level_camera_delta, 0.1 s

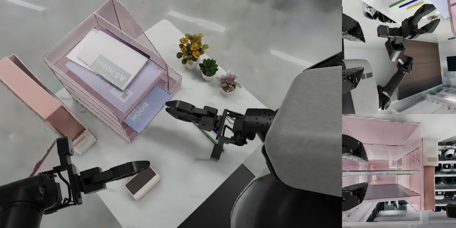R -9 818 366, -95 0 32, 0 -100 1, 41. L -65 694 143, 95 6 31, 10 -99 -10, 47. Camera 970, 0 92 38, 100 0 0

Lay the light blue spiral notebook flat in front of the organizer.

R468497512501500501501 L500500500500500500498
